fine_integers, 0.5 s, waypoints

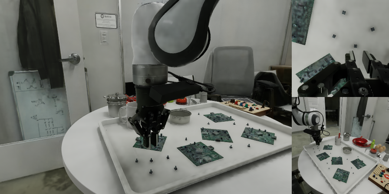R 496 278 64, -2 0 -100, -17 99 0, 17. Camera 129 497 305, 84 -47 -25, -49 -87 -2
49556,27755,6358,2599,-31076,-38,1686

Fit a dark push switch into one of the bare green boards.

50246,27957,4461,2487,-31261,117,1675
